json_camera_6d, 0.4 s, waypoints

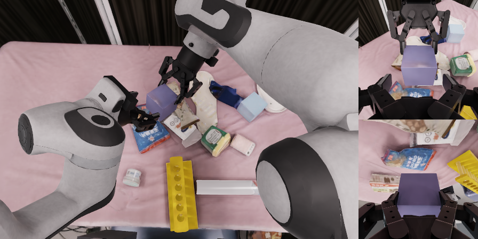R -30 -80 732, -50 73 47, 71 66 -26, 60. L -95 -40 672, 50 -20 85, 70 66 -26, 85. Camera 845, 1 -36 -93
{"right": {"position": [-0.030, -0.080, 0.732], "rotation": [0.500, -0.197, 0.843, 0.706, 0.657, -0.265], "gripper": 0.060}, "left": {"position": [-0.095, -0.040, 0.672], "rotation": [0.510, -0.723, -0.466, 0.703, 0.662, -0.259], "gripper": 0.085}}

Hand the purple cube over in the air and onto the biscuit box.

{"right": {"position": [-0.029, -0.078, 0.729], "rotation": [0.502, -0.213, 0.838, 0.709, 0.656, -0.258], "gripper": 0.020}, "left": {"position": [-0.094, -0.039, 0.670], "rotation": [0.518, -0.718, -0.466, 0.697, 0.670, -0.258], "gripper": 0.085}}
